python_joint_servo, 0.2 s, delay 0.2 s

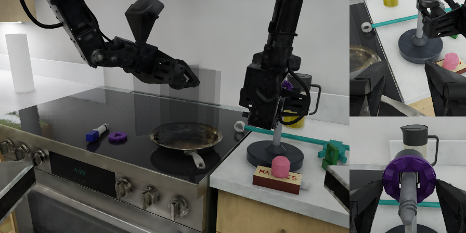R joints 27 43 38 53 -86 -6, 449 -252 201, 90 -44 1, -44 -90 -1, 58. L joints -36 13 48 24 -46 -10, 347 -21 255, 57 -76 -31, -80 -60 0, 41. Camera -290 7 397, 94 0 -33, 0 -100 0
right.servo_j([0.472, 0.744, 0.664, 0.924, -1.501, -0.104])
right.gripper.move(0.058)
left.servo_j([-0.632, 0.233, 0.833, 0.418, -0.808, -0.171])
left.gripper.move(0.041)

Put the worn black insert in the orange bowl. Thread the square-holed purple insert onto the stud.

right.servo_j([0.468, 0.752, 0.655, 0.917, -1.495, -0.109])
right.gripper.move(0.045)
left.gripper.move(0.040)
